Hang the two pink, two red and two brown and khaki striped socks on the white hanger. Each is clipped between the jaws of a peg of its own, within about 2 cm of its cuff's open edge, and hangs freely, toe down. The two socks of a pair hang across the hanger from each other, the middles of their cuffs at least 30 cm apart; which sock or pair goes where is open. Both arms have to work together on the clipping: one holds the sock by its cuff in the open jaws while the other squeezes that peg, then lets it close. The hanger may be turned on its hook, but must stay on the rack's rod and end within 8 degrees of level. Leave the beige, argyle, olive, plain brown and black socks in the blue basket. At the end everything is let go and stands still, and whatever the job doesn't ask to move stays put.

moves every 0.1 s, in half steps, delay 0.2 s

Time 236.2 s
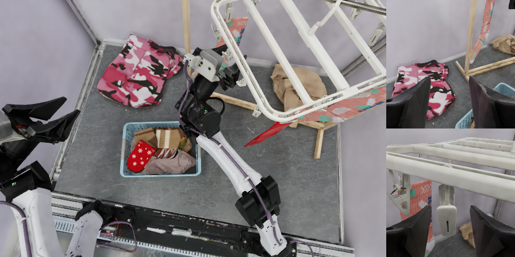C574 R528610333560465572575495434038 L422621300563483575577500436048

R498480498509498503493
R497478496509498503500
R501482482514498498500
R505488467515498494500
R510492450517500491500
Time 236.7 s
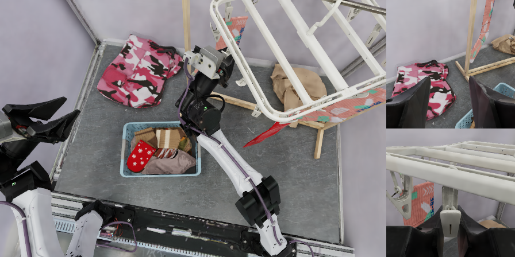C574 R528609334559464572576497436014 L422621300563483575577500436048

R518488436515502490500
R531466416514502496500
R536452399511500502500
R545450389508500509500
R555452386506500513500
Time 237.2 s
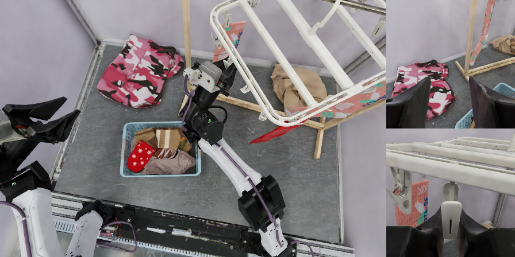C574 R529613329556458571576492436014 L422621300563483576577500436048

R566464392503502516500
R573480401498504514500
R577492411498502512500
R578498417500500510500
R570502434509492505500
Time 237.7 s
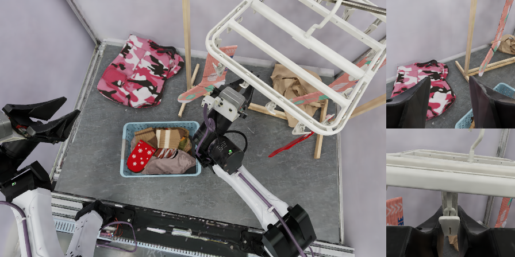C574 R538606312555458572577495437014 L422621300563483576577500436048

R563500449516484499500
R557500464521476493500
R550498472524470488500
R541494477521464491500
R535492480515460494500
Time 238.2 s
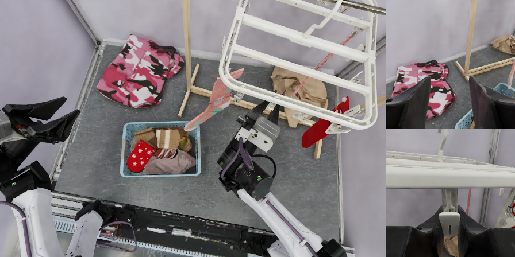C574 R551607300551454573581498442014 L422621300563483576577500436048

R530494485512458496500
R529500489506456499500
R525508494504456499500
R524516498500456498500
R520520501498458498500
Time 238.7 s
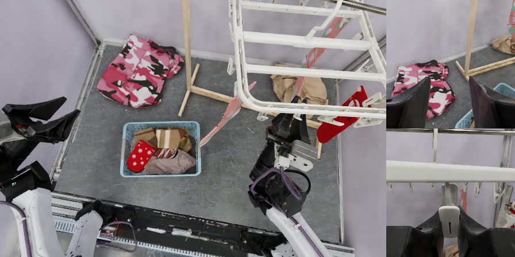C574 R561604296534445576591500459014 L422621300563483576577500436048

R519520503496458501500
R517520505496460501500
R519520505496460503500
R521522503496460503500
R522520500496460503500
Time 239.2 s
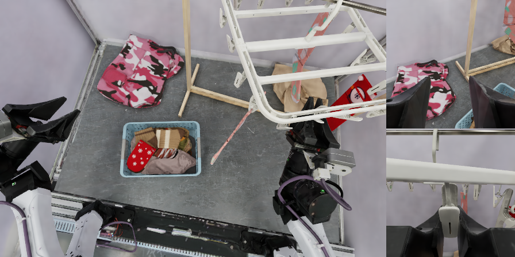C574 R568603296516444581598498479014 L422621300563483576577500436048

R522518500496462503500
R524514500499462504500
R525512502499462504500
R527510506501462504500
R530504507503462504500
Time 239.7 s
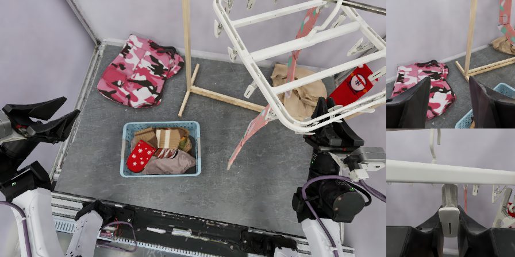C574 R577606297498447585600498502014 L422621300563483576577500436048

R531490505509462503500
R542474509512462502500 L533494503
R551466512516462501500 L568488505504500497500
R547466513516466499500 L619478509507500495500
R534472509516472499500 L648468513512496496500
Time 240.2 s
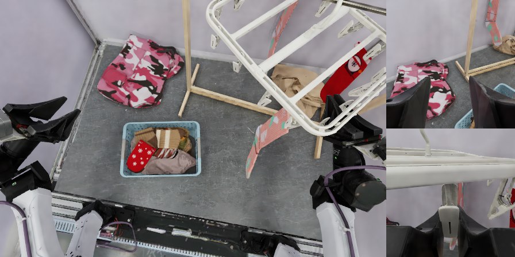C574 R586611302483451585598502521014 L424622301563483576577498436048

R511472494514480498500 L651468522512490496500
R498468486516490497500 L643468534511482494500
R495466483516498497514 L632462542513476494500
R499468484514502498514 L631454544517472493500
R512480464514504500511 L632444542519472493500
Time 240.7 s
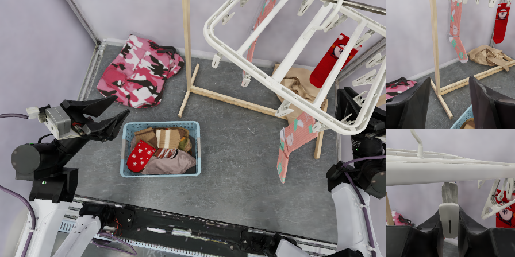C574 R591612306470450581593503536015 L459619300570477567569497427048

R525492441512506500500 L634432539525474490500
R535504417510506498500 L629412534530476485500
R533520404504506499500 L628402530533480480500
R526522384493502495521 L601404522531482479500
R520526371482500491521 L575408512529486479500
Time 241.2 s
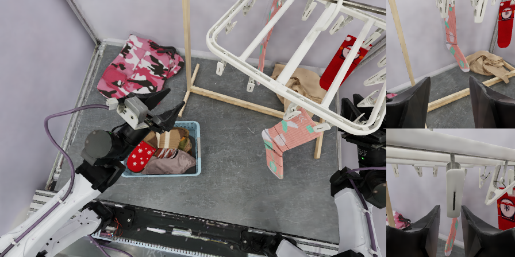C574 R596612299471448581594502535027 L492620307567479571572499431048

R471520367482494491515 L531414503525490482500
R421516371485486492500 L506418497521494482500
R375516388489480498500 L492426491520496485500
R366512398492480499500 L494434489518500487500
R398510421494488503500 L498438486516502487500
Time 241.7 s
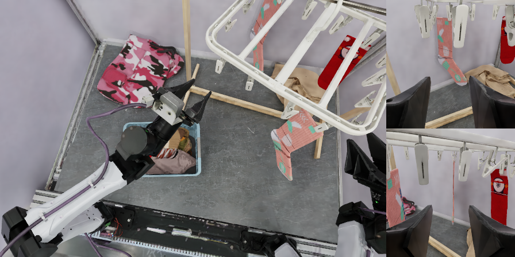C574 R594615275468457585594499535048 L505616311561472574577500436048

R430512444493492509500 L500442486516504487500
R474516478492498515500 L502446486515504490500
R504520499491500520500 L502464488509504492500
R520520509491504520500 L501482492506502497500
R520516509495504519500 L501496496
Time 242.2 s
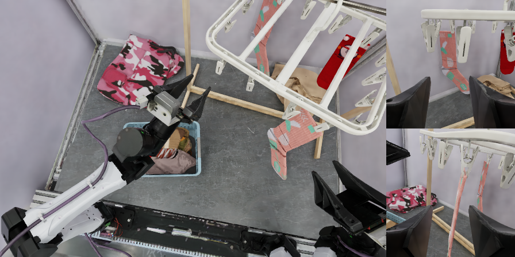C574 R573614259456461581589490544048 L505610310559465573578500437048

R520514509497504517500
R517512507498504514500 L502504498
R517506507500504512500 L502504498
R515500506502506510500 L502504498
R511494502503504508500 L502504498
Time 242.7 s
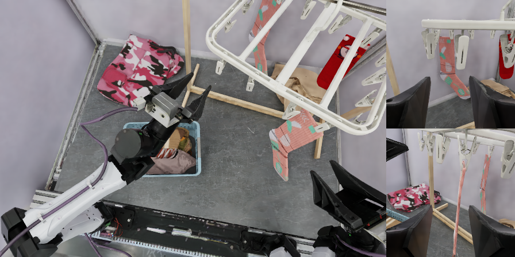C574 R574616260457462582589496545048 L505608310558463572578500437048

R506494501505504505500 L502504498
R502492500 L502504498
R500494498 L500504500
R498496498 L500504500
R496498499 L500504500
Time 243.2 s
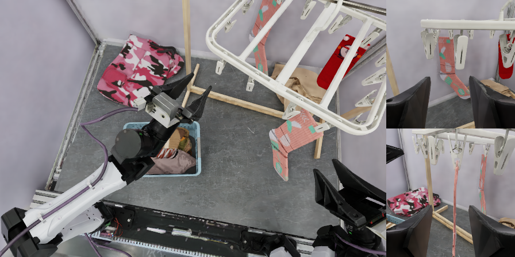C574 R576617261461460583590501543048 L505608310558463572578500437048

R496500499 L498504500
R496500499
hold
hold
hold
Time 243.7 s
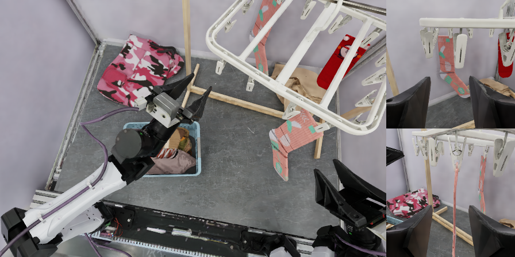C574 R576616261461459583590501543048 L505608310559463572577501437048

hold
hold
hold
L526496512498500500514
L554490522498500500514
L574486543498500500511
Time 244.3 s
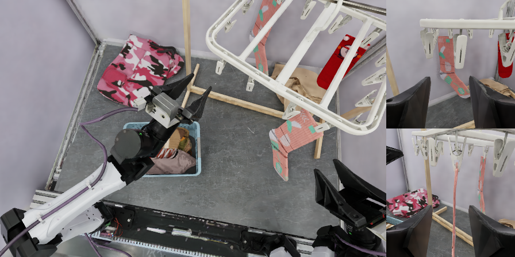C574 R576616261461459583591500542048 L505608309559463572577501437049

L584492559
L570508568496496503500
L557510566496496503500
L532508548496496503460
L513504532498496500460
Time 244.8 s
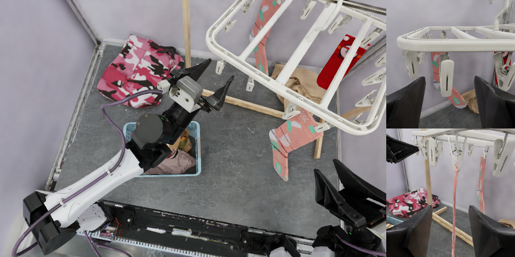C574 R576616261461459583591500542048 L517604316560462570576501435061

L503504520498496500464
L501502516500496500492
L501502516500498500495
L501502516
L503502516500510500500
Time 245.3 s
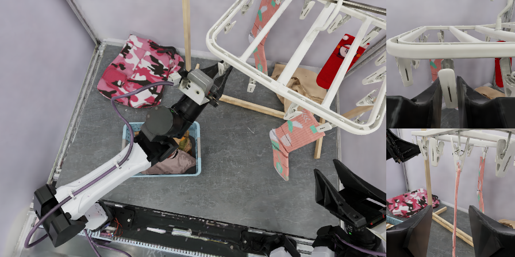C574 R575616261461459583591500542048 L520605319561463571576501435016

L504504512498524500500
L512508498498536500500
L519508481498546498500
L538502447499550496500
L552500421501554494500
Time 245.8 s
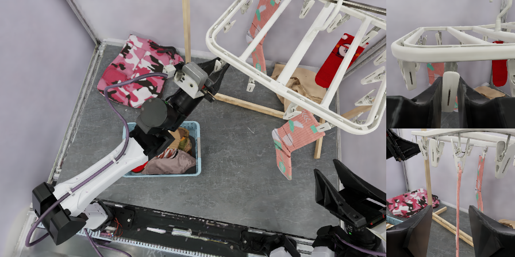C574 R575616261461459583591500542048 L519604321566463565571502430016

L565496398504540489500
L572494383507526483500
L583494375509510480500
L582486381511498480500
L576482409513488478500
